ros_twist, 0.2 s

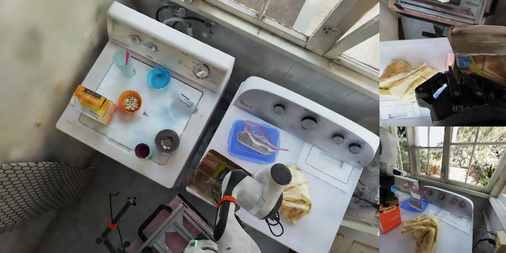R 91 -325 207, -4 19 -98, 98 20 0, 15. Camera 279 -180 1375, 14 -14 -98, -71 -71 0

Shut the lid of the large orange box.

twist: {linear: {x: 0.000, y: 0.000, z: 0.000}, angular: {x: 0.00, y: 0.01, z: 0.00}}
gripper: {position: 0.036}
